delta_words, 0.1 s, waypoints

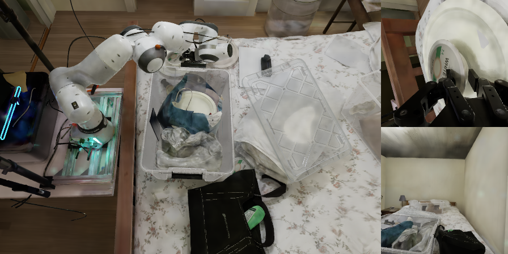R -50 1142 1028, -73 59 34, 54 81 -25, 33. Camera 1196, 0 89 45, 100 0 0

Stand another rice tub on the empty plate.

R down 1 near 2 tipaway 0 close 33
